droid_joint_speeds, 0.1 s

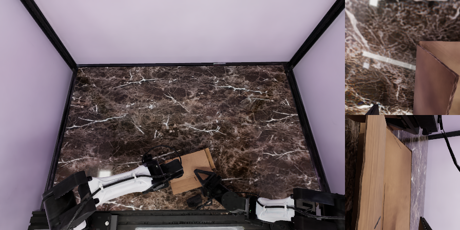R joints 81 105 24 60 28 -68, 166 -34 72, 65 69 -33, 37 9 92, 42. L joints -64 107 63 -50 -5 -80, 145 141 17, 4 10 -99, 28 -96 -9, 49. Camera 40 58 908, 42 0 -91, -1 -100 -1

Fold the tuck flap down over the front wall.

[-0.02, -0.11, 0.00, -0.12, -0.02, -0.01, 0.55, 0.00, 0.00, 0.00, 0.00, 0.00, 0.00, 0.46]
